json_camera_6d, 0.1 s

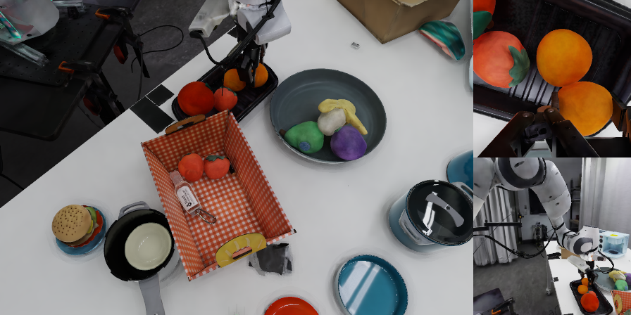R 42 -195 707, 6 43 90, 36 -85 38, 53. Camera 577, -2 -46 -89
{"arm": {"position": [0.042, -0.195, 0.707], "rotation": [-0.932, -0.298, 0.208, 0.358, -0.853, 0.381], "gripper": 0.053}}

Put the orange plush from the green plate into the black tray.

{"arm": {"position": [0.043, -0.197, 0.703], "rotation": [-0.932, -0.297, 0.207, 0.357, -0.852, 0.382], "gripper": 0.065}}
